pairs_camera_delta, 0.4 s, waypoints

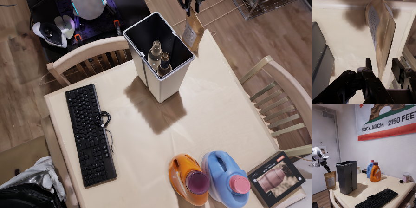R 153 -386 928, 15 57 81, 91 -40 12, 37. Camera 1023, -1 -27 -96

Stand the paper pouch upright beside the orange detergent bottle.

position x=+13 y=+22 z=+36 rotation rx=+1.5 ry=+0.2 rz=+0.5 grip=-2
